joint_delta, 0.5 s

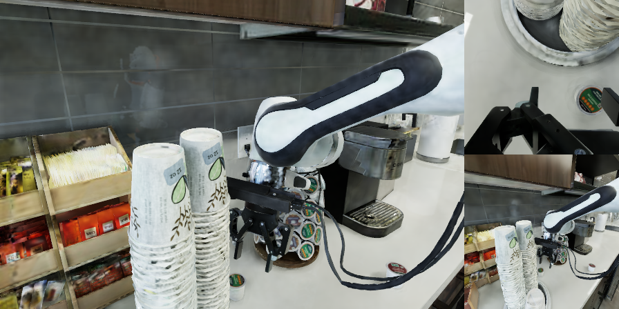R joints 1 13 17 -109 16 120 73, 555 237 132, -13 28 -95, 90 44 1, 69. Camera 179 529 528, 80 -52 -31, -55 -84 -1

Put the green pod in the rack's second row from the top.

R516568496587487494580501
